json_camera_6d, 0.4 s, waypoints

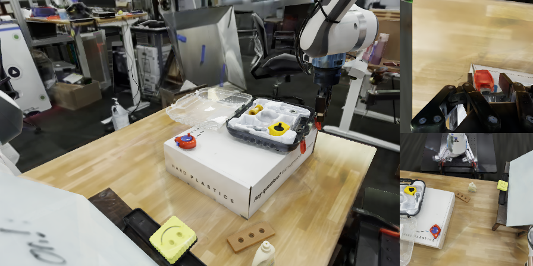R 401 -55 843, 11 89 44, -55 43 -72, 42. Camera 538, -3 -87 -50
{"arm": {"position": [0.401, -0.055, 0.843], "rotation": [0.831, 0.162, -0.533, -0.545, 0.429, -0.720], "gripper": 0.042}}

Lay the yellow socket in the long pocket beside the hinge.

{"arm": {"position": [0.404, -0.031, 0.855], "rotation": [0.832, 0.186, -0.522, -0.547, 0.422, -0.722], "gripper": 0.042}}
